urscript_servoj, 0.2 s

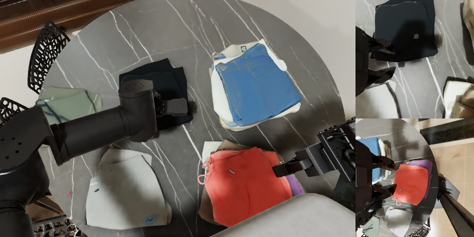R joints -151 -75 149 -137 18 -47 60, 266 -227 246, 9 12 -99, -28 96 9, 45. L joints -80 27 -103 -88 21 60 -45, 501 125 39, 10 0 -100, -99 2 -10, 46. Camera 164 62 844, 41 -5 -91, -12 -99 0
servoj([-2.6336, -1.3025, 2.6023, -2.3900, 0.3173, -0.8180, 1.0442]) # right
rq_move(131) # right
servoj([-1.3968, 0.4735, -1.7890, -1.5430, 0.3734, 1.0513, -0.7876]) # left
rq_move(128) # left

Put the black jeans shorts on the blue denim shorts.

rq_move(129) # right
servoj([-1.3919, 0.4719, -1.7900, -1.5393, 0.3690, 1.0472, -0.7812]) # left
rq_move(129) # left
